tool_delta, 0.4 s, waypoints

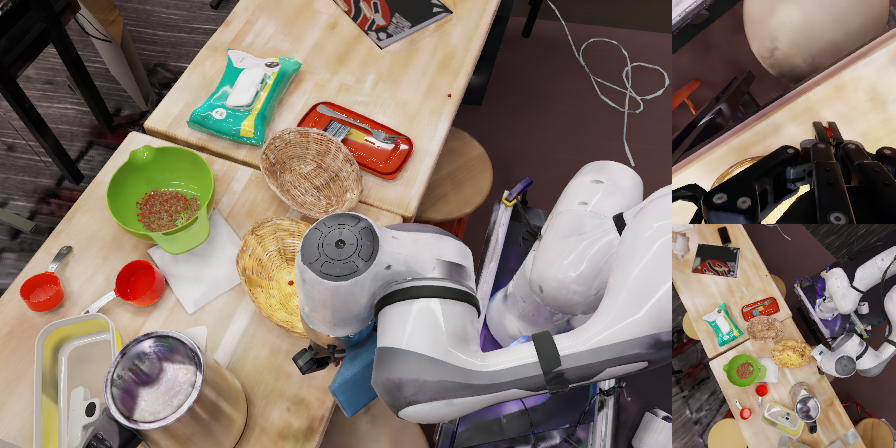R -3 760 236, -1 100 1, -82 0 -58, 5. Camera 848, 0 86 52, 100 1 0

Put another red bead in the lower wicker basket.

R429482478500501499495
